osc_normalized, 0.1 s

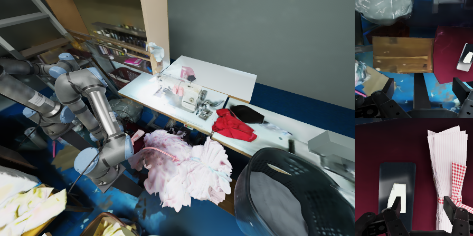R 326 -1 -201, 11 -3 -99, -10 -100 2, 66. L 345 347 141, 0 0 -100, 9 -100 0, 87. Camera 66 -757 855, 52 34 -79, 56 -83 1

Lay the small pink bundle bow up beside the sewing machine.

[-0.005, -0.094, -0.028, 0.017, 0.047, 0.038, -0.52, 0.000, 0.000, 0.000, 0.000, 0.000, 0.000, -1.00]
